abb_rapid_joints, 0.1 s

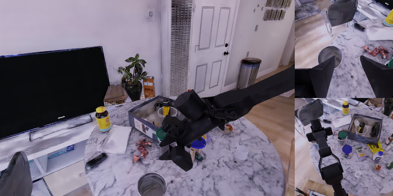R joints 40 110 80 -14 1 -1, 401 338 215, 55 45 -70, 65 -76 2, 52. Camera 171 609 582, 66 -62 -43, -70 -71 -5
MoveAbsJ [40.5,110.0,80.0,-14.1,0.9,-0.7], vmax, fine, tool0;
g_MoveTo 51.5;

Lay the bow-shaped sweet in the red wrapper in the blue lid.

MoveAbsJ [38.9,118.7,90.4,-16.5,4.1,-2.8], vmax, fine, tool0;
g_MoveTo 51.6;
